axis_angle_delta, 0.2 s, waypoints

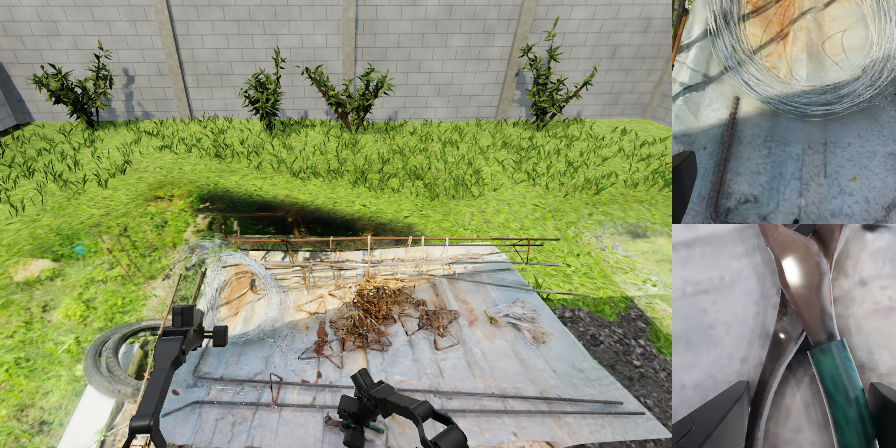R 187 -145 19, 13 44 -89, 96 -29 0, 42. L 361 311 276, 77 -1 -64, -1 -100 0, 86. Camera -446 -78 1193, 84 -3 -54, -4 -100 0

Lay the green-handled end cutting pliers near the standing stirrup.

right position: 0.0 1.0 3.1; rotation: -0.28 0.48 0.83 0.1; gripper: 3.3
left position: 0.0 0.0 0.0
